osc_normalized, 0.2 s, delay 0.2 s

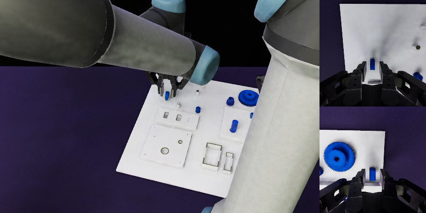R 507 -327 41, 0 0 -100, -26 -97 0, 28. L 558 -29 40, 0 0 -100, -26 -97 0, 25. Camera -115 -3 713, 67 0 -74, -1 -100 0

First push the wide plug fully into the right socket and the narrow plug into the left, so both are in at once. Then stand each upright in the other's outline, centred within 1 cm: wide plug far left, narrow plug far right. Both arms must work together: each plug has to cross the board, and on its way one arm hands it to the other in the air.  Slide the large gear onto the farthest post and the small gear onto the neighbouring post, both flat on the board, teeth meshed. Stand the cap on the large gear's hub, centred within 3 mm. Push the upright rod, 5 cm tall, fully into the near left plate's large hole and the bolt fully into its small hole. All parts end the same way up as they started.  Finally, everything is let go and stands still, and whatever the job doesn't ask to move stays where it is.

[-0.004, 0.004, 0.000, 0.000, 0.000, 0.000, 0.33, -0.002, 0.005, 0.000, 0.000, 0.000, 0.000, 0.40]
